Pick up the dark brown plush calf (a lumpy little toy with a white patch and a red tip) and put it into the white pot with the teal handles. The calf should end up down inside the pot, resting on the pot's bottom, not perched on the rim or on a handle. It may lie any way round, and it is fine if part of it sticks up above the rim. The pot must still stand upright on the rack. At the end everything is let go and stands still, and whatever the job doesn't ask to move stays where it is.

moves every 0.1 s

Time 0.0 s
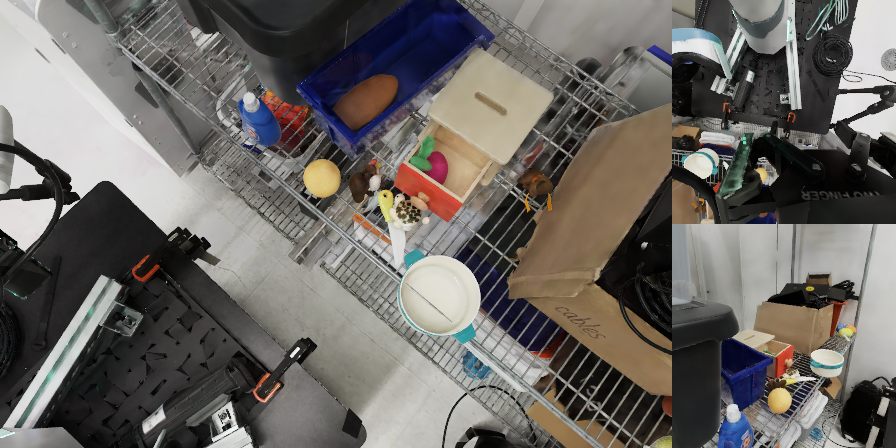C575 R417622272490598483416501555087e378523177

R508503503500501500478
R515506506500501500478
R536515514500503499482
R555523521499505499491
R569530527498506499500
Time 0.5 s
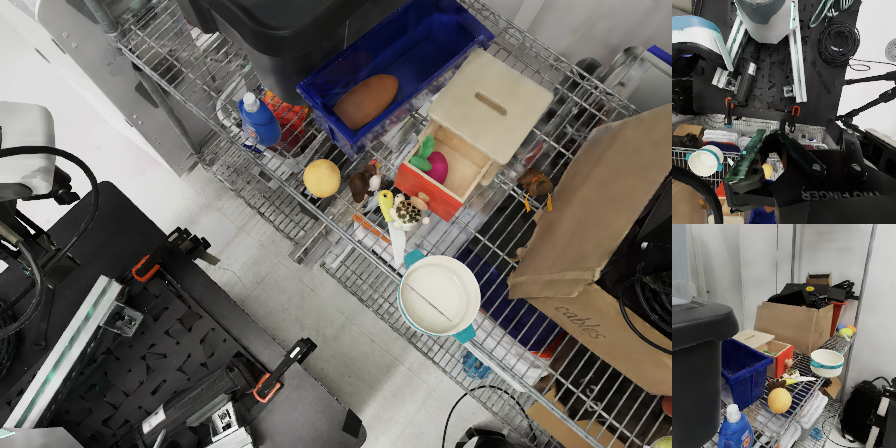C575 R425626275492599486419502558065e381520184

R576533532497508500500
R578535537498509499500
R579536541499509498500
R578537543503510494500
R578537543507511491500
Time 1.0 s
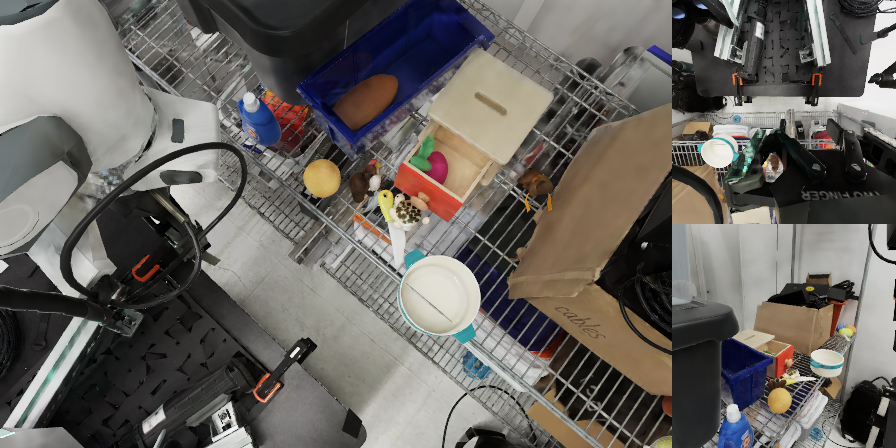C575 R453639286495599490427503568065e397514207

R576538543512511487500
R574538542515512484500
R572540541518512483500
R571541541520511482500
R566544539520510484500
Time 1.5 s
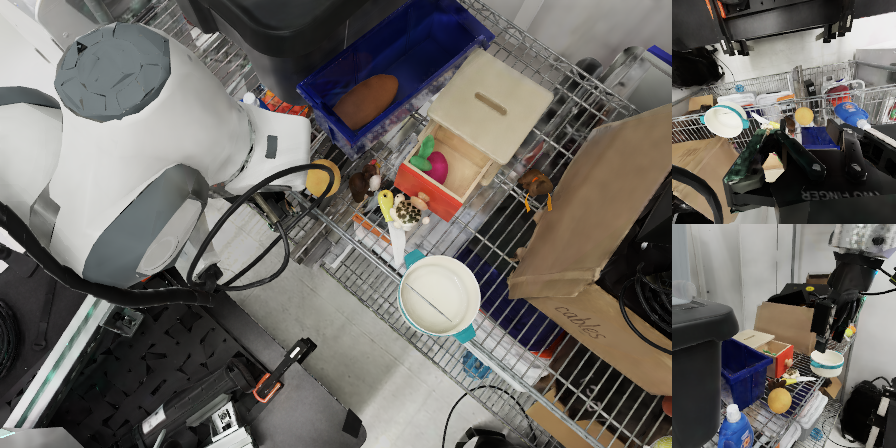C575 R481653300518598511437502578065e414516224

R561547537519509486500
R553547535517507489500
R548546535514505490500
R540545534510503491500
R534545534508501492500
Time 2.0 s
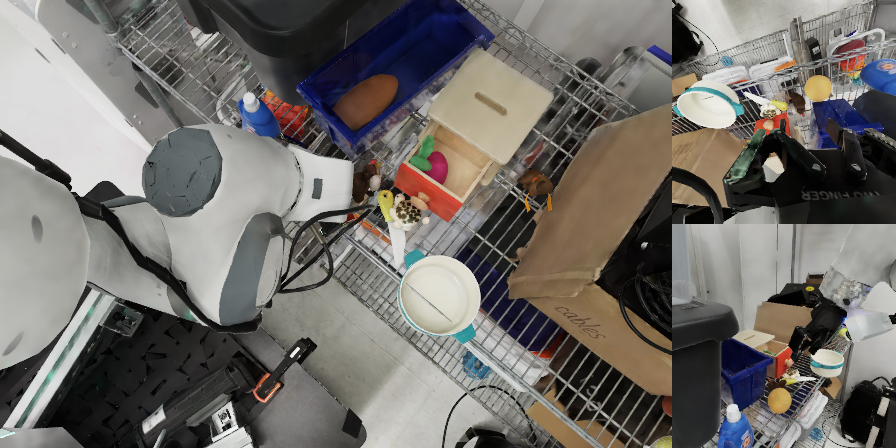C575 R498669309533590528444495583065e430527243

R525537529505499494500
R520530522503499496500
R516517514502500497500
R513506510502501497500
R509500507
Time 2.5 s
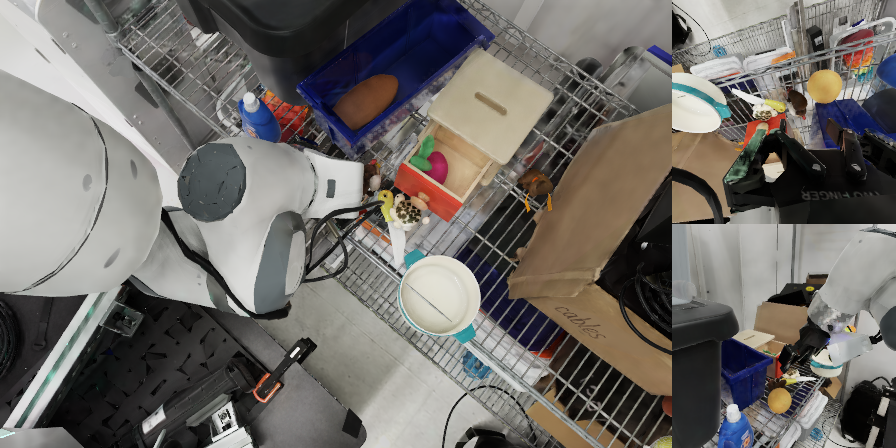C575 R503678314536588531442495581065e433537256

R507497506
R505497505
R505498505
R504499504
R503500502
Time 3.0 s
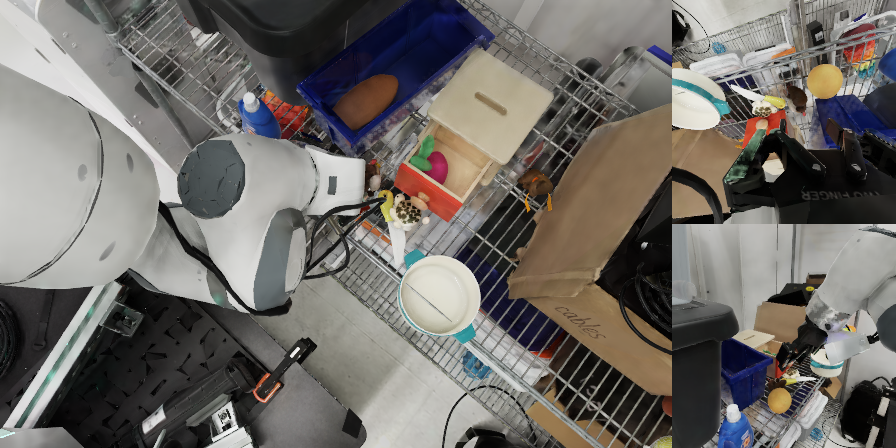C575 R504677315537587531443495582065e432538257

R501501501
hold
hold
hold
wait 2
R501505499500502503495
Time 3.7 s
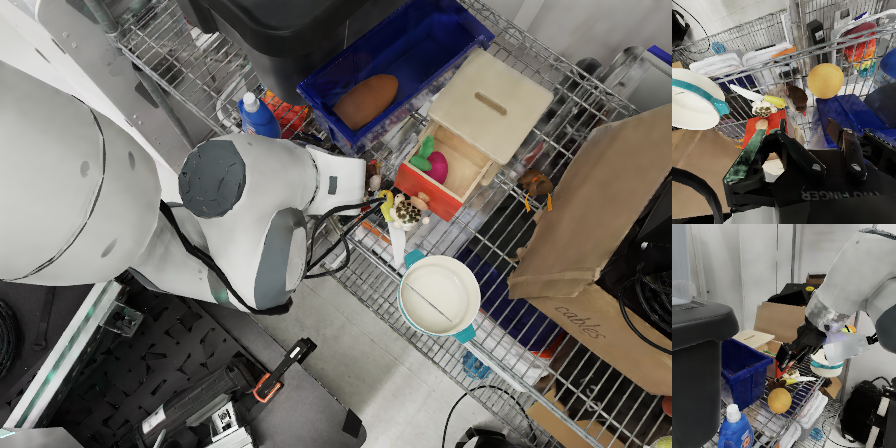C575 R504678315538587531443495582064e433539257

R502511498501505506495
R503519498503509511500
R506525497503512515500
R508528499503514517500
R510528501504515517500
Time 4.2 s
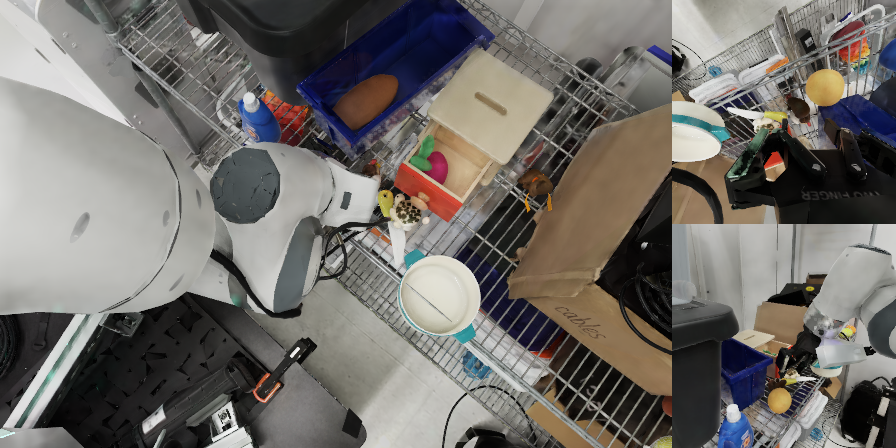C575 R505686314529591531458483589060e443542253

R510527505503510512500
R509527508501505507500
R505522509500501504500
R502517510
R501509507
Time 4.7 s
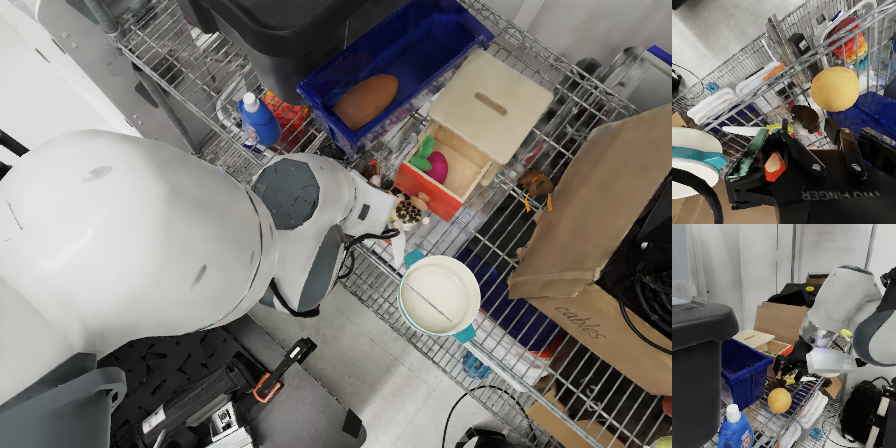C575 R507694316524592532466477591060e453548250

R502503504
R502499501
R501498500
R501498500
R500498499
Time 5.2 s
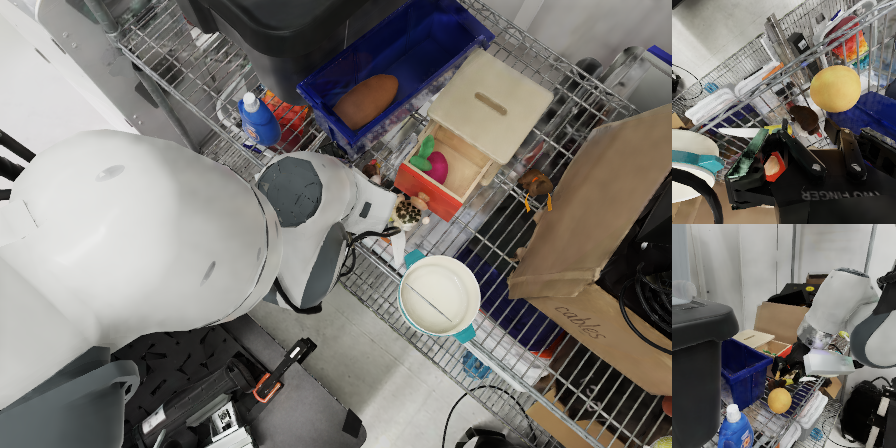C575 R508695317524592532466477591060e454549251

R500498499
R500498499
R500498499
R499498499
R499498500
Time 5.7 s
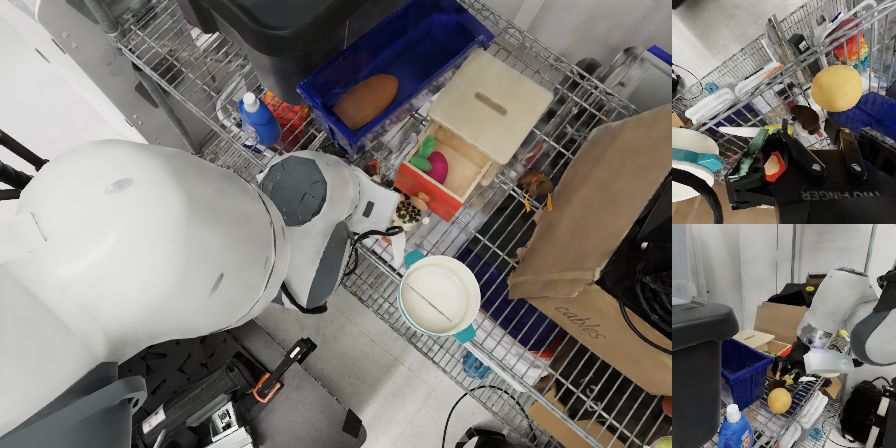C575 R508695316523592531465478591060e454549250

R499498500
R499498500
R500498499
R500498499
R500498499
R499499499
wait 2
R499500499
R500506501
R501511504
R501512505
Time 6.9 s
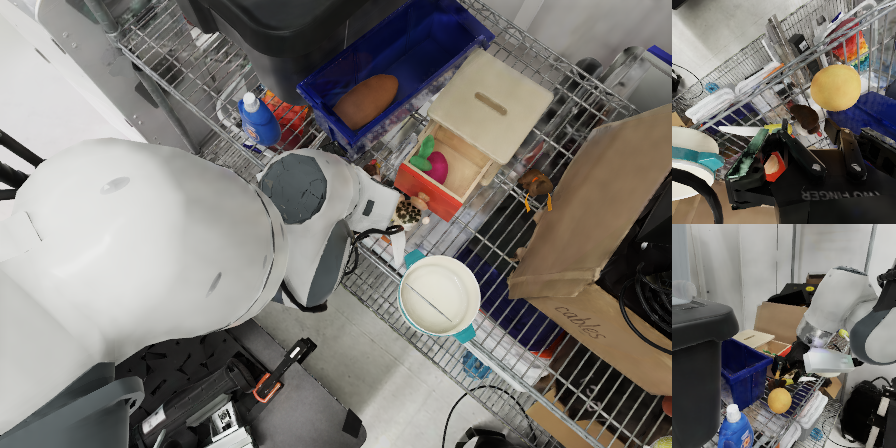C575 R508695317523592531465478591060e454549250

R503515506
R504517508
R506518509
R506518510
R507518510
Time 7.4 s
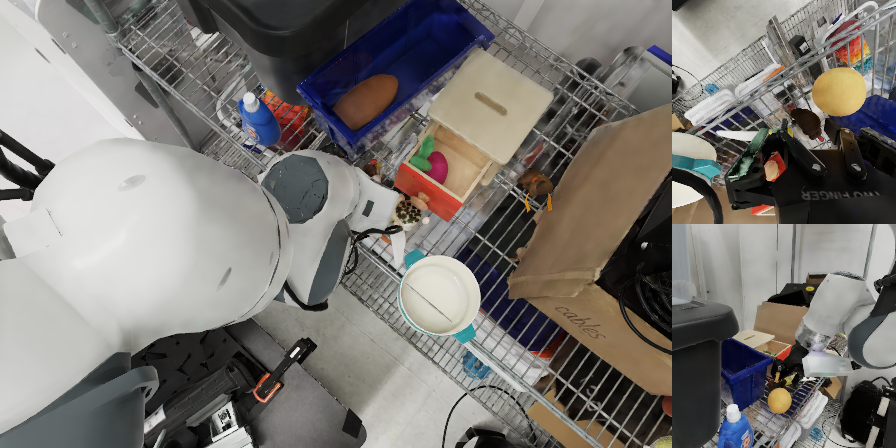C575 R508698317522593531465478591060e455551250

R507517509
R507516509
R507515508
R506513508
R506511507
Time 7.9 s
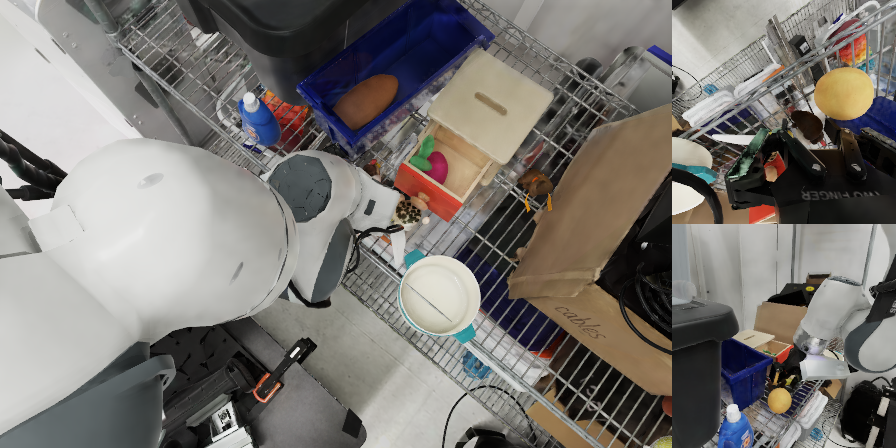C575 R508700318522593530465478591060e456554252

R506510507
R506509506
R505508506501501499460
R504508505501501499460
R503506505501501499460
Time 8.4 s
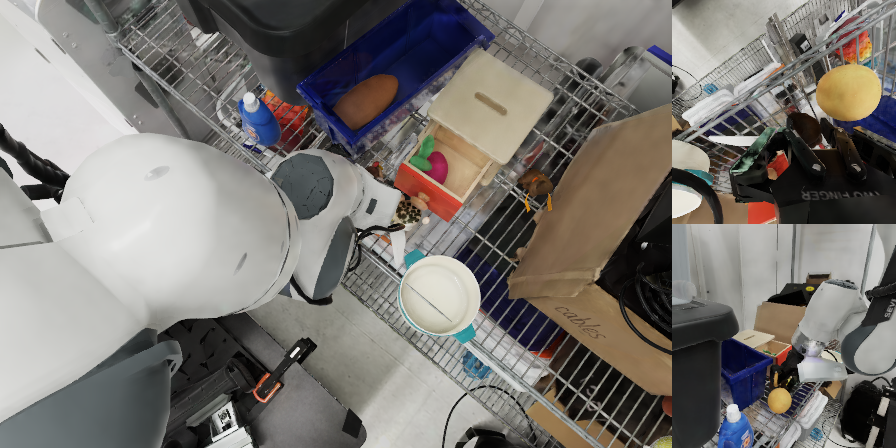C575 R509702319523593530466479591043e456555253

R502503503501500499460
R501501501501500500462
R500500499501500500469
R499501498500500500469
R498502497500500501470
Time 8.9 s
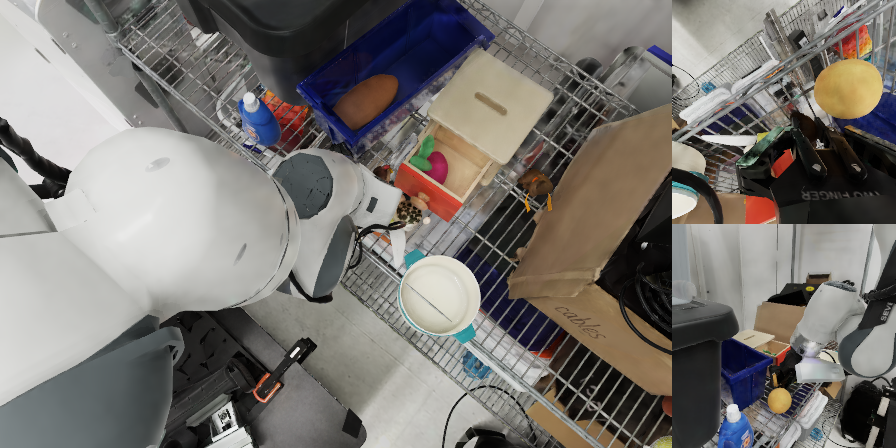C575 R510702320524592531466478591029e456556254

R498502497
R498502497
R498502497
R498502497
R498502497
R498502497
R498502497
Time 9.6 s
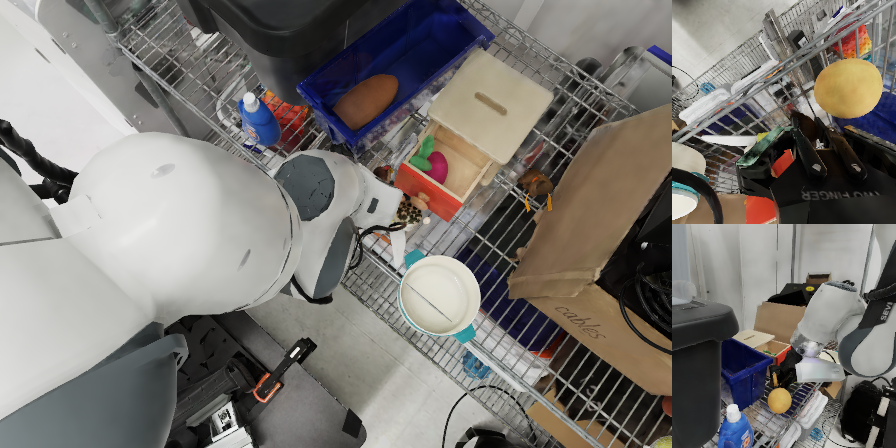C575 R510702320523592532466477591029e457556253

R498502497
R498502497
R498502497
R498502498
R498502498
R498502498
R498502498
R498502498
R498502498
R498502498
R497499497
R496497496
R494489494
R492481492
R491469486
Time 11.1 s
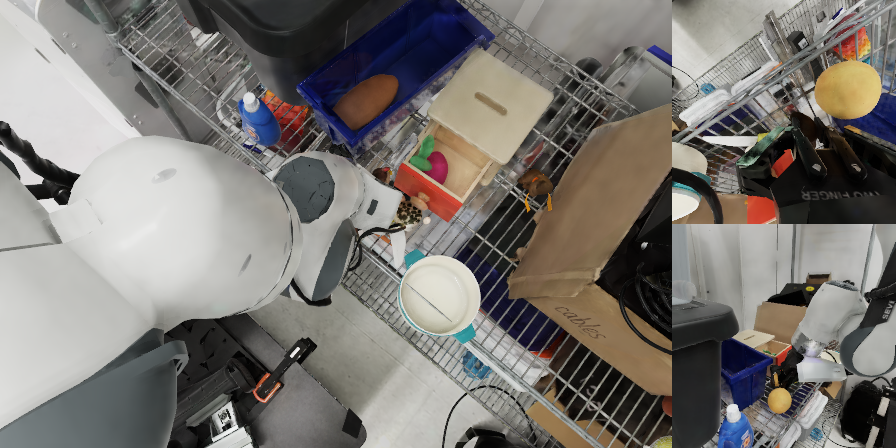C575 R509702319523592532466477591029e457555252

R492457482
R500444474
R507434468
R516434461496499500490
R521439457493498501490
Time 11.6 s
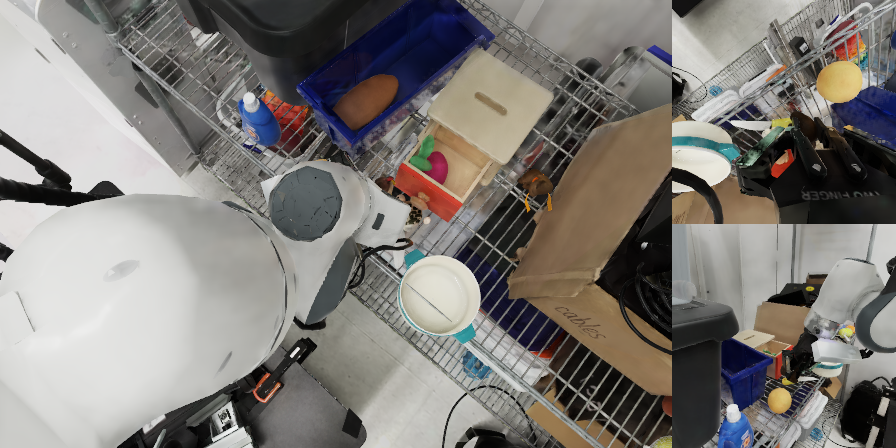C575 R510689310520593530468477592028e457544239

R530445452489498504490
R536451449486498505490
R542459447484498507490
R546466448483499509490
R547476452484499509490
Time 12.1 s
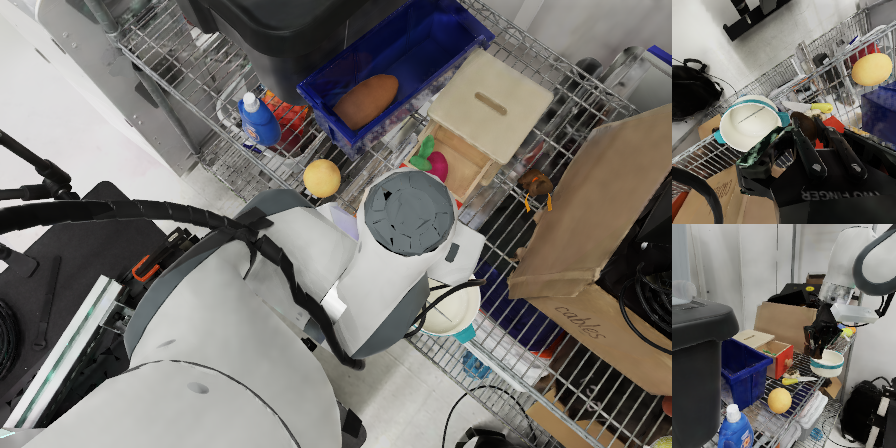C575 R523677288508599513468491594028e458537218

R548484455485499508490
R544492463489499506490
R541500470492500504490
R533503480496500502490
R527503487
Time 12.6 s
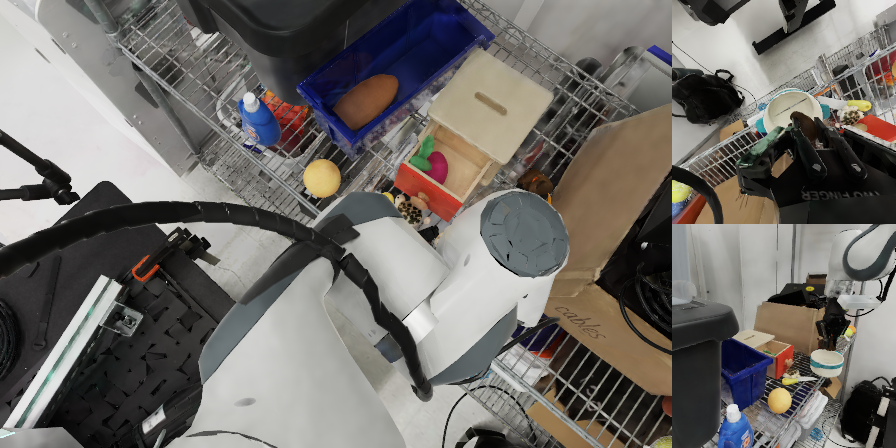C575 R534677272499600501467499594028e461540214

R519499495
R515495499
R512491502
R512489502
R511489502
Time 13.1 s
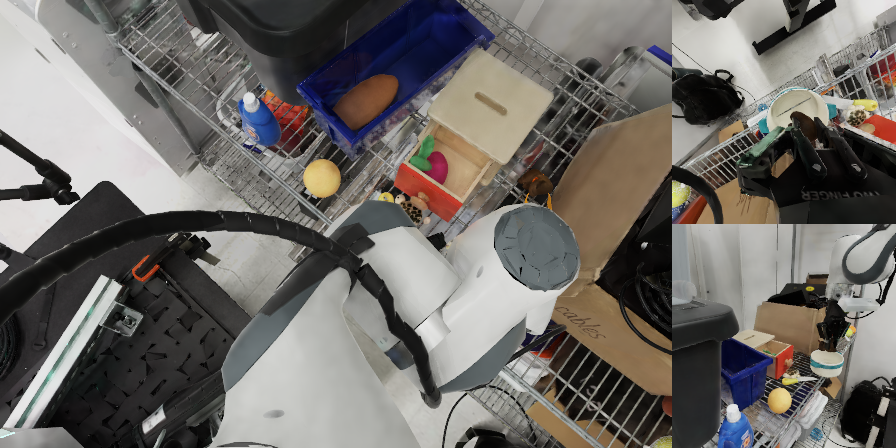C575 R536679271498600501467498594028e463542213

R511489502
R509490502
R506493501
R502496499
R500498498
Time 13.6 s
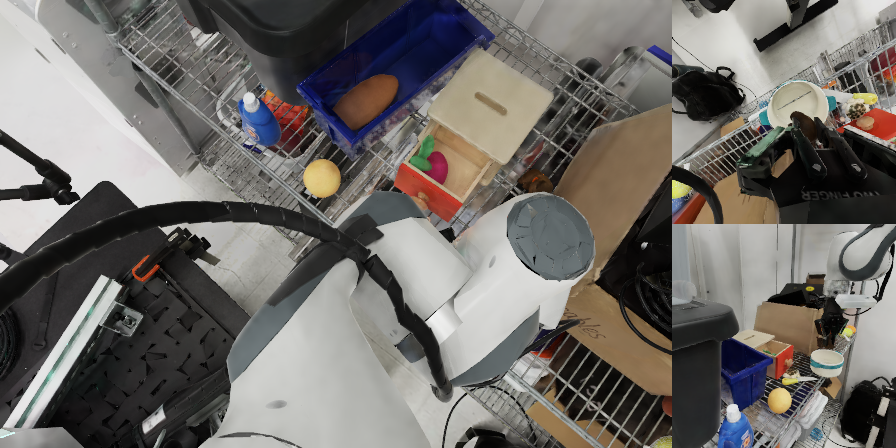C575 R538677272500600501467499594028e462542214

R499498497
R499498497
R499498498
R498498498
R497499499
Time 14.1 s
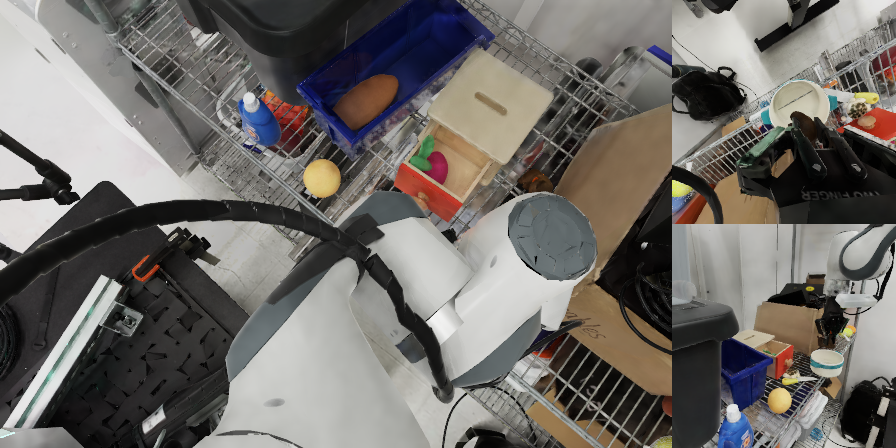C575 R539676272500600500467500595028e462541215

R497500499
R497501499
R497501499
hold
hold
